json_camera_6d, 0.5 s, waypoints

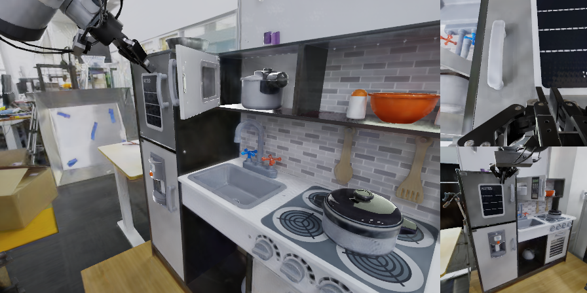R -209 -233 645, 60 51 62, -60 -23 76, 12. Camera 283, 0 -96 -28
{"arm": {"position": [-0.209, -0.233, 0.645], "rotation": [-0.532, 0.830, -0.168, -0.603, -0.231, 0.764], "gripper": 0.012}}

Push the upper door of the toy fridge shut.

{"arm": {"position": [-0.277, -0.244, 0.573], "rotation": [-0.536, 0.828, -0.167, -0.591, -0.226, 0.774], "gripper": 0.083}}
